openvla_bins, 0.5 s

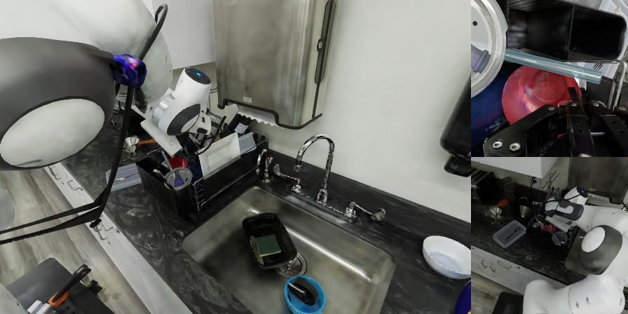R -230 -9 821, -40 56 72, -70 -69 15, 6. Camera 597, -2 -86 -51

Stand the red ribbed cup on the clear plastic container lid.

148 114 114 87 131 122 1
